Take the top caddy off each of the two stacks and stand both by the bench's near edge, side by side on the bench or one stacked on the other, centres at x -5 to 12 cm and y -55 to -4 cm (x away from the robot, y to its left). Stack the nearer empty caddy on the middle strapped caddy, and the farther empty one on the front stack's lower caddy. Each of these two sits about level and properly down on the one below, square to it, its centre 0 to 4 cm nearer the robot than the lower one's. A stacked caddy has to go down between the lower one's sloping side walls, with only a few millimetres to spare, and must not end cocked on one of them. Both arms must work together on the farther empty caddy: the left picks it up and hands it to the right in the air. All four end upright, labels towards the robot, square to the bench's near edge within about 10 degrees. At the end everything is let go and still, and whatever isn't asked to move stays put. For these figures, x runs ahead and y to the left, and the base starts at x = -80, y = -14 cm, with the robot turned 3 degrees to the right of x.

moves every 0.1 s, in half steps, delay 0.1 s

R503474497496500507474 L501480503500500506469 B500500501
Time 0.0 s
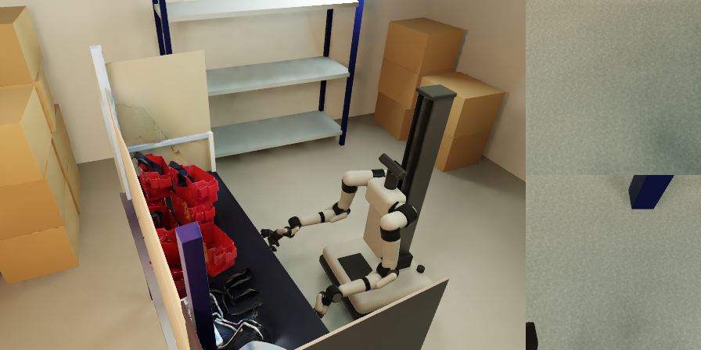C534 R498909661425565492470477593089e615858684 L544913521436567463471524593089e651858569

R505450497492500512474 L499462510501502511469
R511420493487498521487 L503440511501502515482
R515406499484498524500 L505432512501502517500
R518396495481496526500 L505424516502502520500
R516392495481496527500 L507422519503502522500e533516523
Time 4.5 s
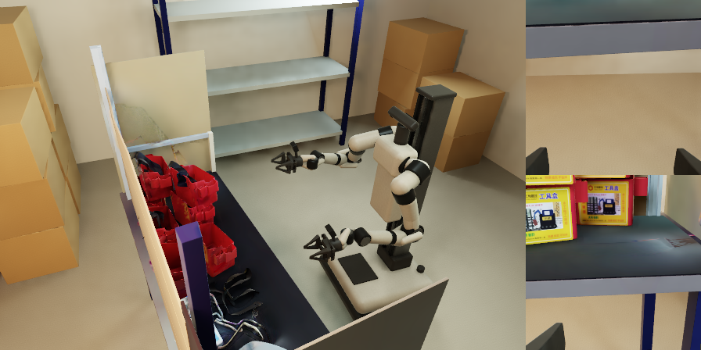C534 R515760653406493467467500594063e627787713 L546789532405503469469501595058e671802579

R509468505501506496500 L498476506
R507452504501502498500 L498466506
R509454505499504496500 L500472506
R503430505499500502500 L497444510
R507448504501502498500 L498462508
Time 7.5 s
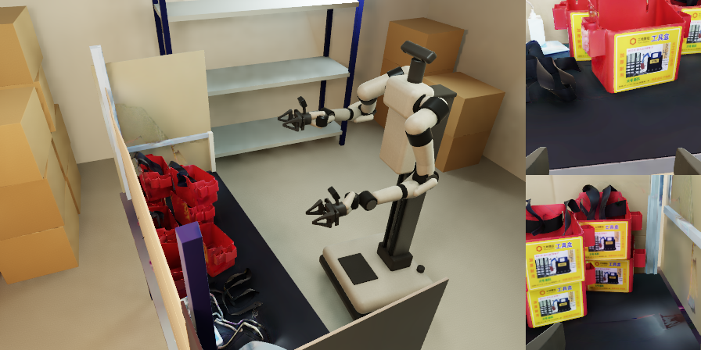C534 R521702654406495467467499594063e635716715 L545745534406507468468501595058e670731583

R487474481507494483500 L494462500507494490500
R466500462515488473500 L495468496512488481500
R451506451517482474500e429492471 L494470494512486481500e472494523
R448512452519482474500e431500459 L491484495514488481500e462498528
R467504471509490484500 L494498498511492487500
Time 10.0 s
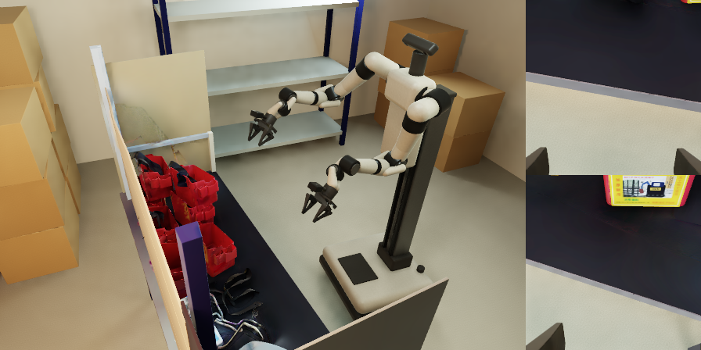C534 R491713622446564446430501571063e587687693 L544739527438562452439501579058e640720596

R496498492 L494500506
R499496496 L496500505
R501496498 L499502504
R501496498 L499502504
R501496498
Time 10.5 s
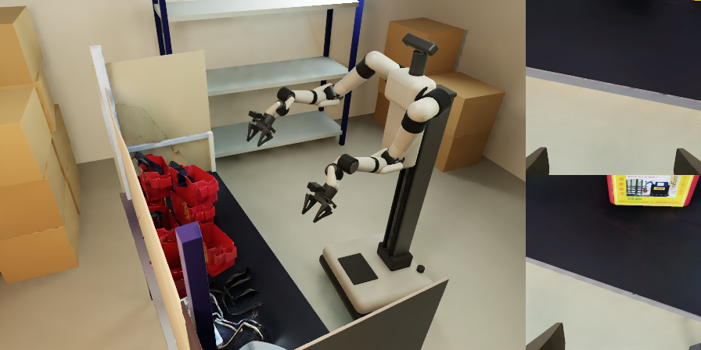C534 R490714621447565445429501570063e585685692 L544739527439563452438500579058e637719598

R501496498
R499496497
hold
hold
hold
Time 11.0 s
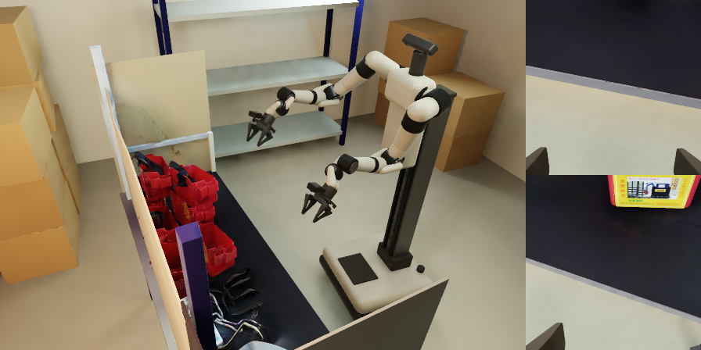C534 R490713621448565445429501570063e585685691 L543740527439564452438500579058e637719598

hold
B505500501
B510501501
B515501500
B518501500
B519501501
B519501501
B519501500
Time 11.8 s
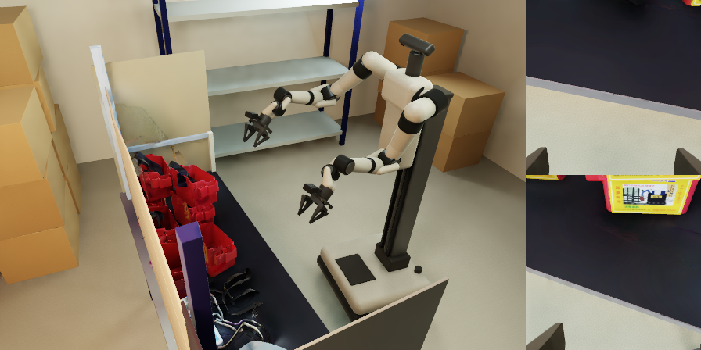C534 R486713620448565445429501570063e581685690 L539740526439564452438500579058e633719597

B519501500
B519501500
B518501500
B518501500
B518501501
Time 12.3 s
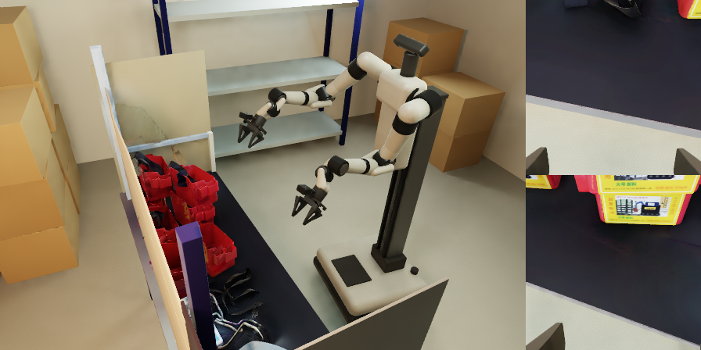C534 R480713618448565445429501570063e575685688 L533740524439564452438500579058e627719595

B519502501
B519502500
B519502500
B519501500
B519501500
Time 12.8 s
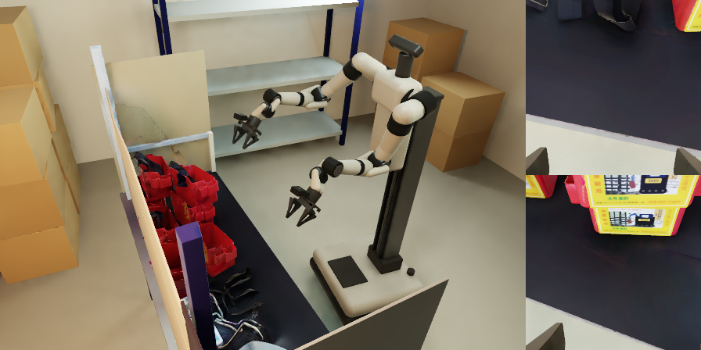C534 R474713615448565445428501570063e569685686 L528740522439564452438500579058e621719593

B519501501
B519501500
B519501500
B518501501
B518501500
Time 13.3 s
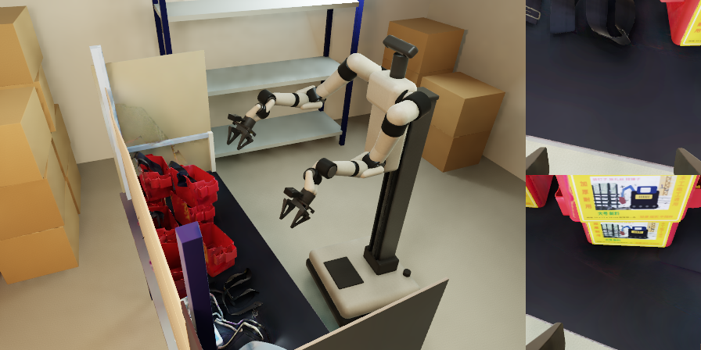C534 R468713613448565445428501570063e563685684 L522740520439564452438500579058e615719591

B518501500
B519502500
B519502500
B519502501
B519501501
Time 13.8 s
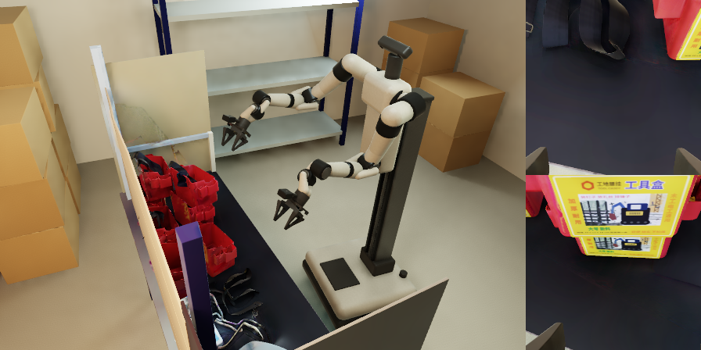C534 R463713611448565445428501570063e558685682 L516740518439564452438500579058e610719589

B519501500
B519501500
B519501500
B518501500
B518501501
